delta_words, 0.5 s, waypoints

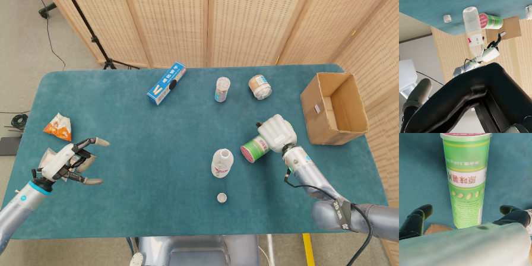R 234 680 261, 20 96 20, -54 -6 84, 90, tips -1 79 136, -7 152 141, -18 81 92, -32 81 77, -46 84 65. L -285 590 149, 98 17 -7, 11 -21 97, 90, tips 9 72 137, 21 153 147, 26 73 91, 37 79 72, 53 79 64. Camera 798, -1 93 37, 100 1 0

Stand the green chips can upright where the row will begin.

R down 24 away 5 ccw 1 tipright 1 open 6t500501499 L right 0 open 6t500500500i500500500
